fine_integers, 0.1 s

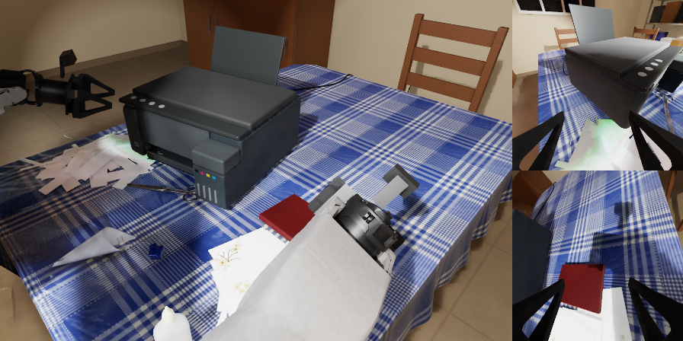R 658 -316 93, 72 37 -59, 8 -88 -46, 89. L 550 343 137, 84 -49 -23, -51 -86 0, 89. Camera 225 -521 504, 57 59 -57, 72 -70 0
65814,-31598,9296,-24421,1598,-10656,8938,55011,34258,13735,21567,-5837,17071,8940

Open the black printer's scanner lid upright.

65815,-31599,9295,-24422,1597,-10657,8938,59523,34377,13878,20821,-6636,16794,8939
